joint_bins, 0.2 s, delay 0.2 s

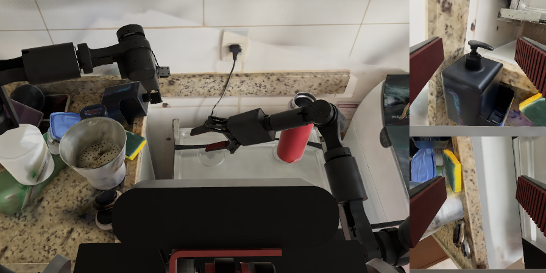R joints -73 103 109 -95 49 80 25, 511 29 98, 23 79 -56, -13 -55 -83, 68. L joints 5 64 -15 -73 -61 76 7, 668 163 157, 47 -2 -88, -88 -15 -46, 68. Camera -152 12 941, 63 1 -78, -1 -100 -2

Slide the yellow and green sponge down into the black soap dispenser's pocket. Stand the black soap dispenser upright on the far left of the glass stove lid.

144 130 118 159 130 103 124 207 128 129 130 133 127 128 133 209
